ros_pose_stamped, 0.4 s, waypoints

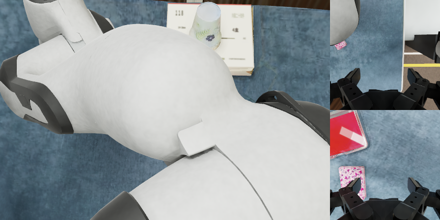R 542 134 66, 0 2 -100, -88 -48 -1, 85. L 336 243 320, 3 0 -100, -100 3 -3, 85. Camera 163 -74 845, 41 4 -91, 10 -100 0
right_pose: {position: {x: 0.5415, y: 0.1343, z: 0.0662}, orientation: {x: -0.861, y: 0.509, z: 0.005, w: 0.007}}
right_gripper: {position: 0.0845}
left_pose: {position: {x: 0.3356, y: 0.2429, z: 0.3198}, orientation: {x: -0.696, y: 0.717, z: -0.011, w: 0.010}}
left_gripper: {position: 0.0849}

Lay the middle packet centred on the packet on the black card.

right_pose: {position: {x: 0.5833, y: 0.1816, z: 0.0425}, orientation: {x: -0.854, y: 0.521, z: 0.002, w: -0.001}}
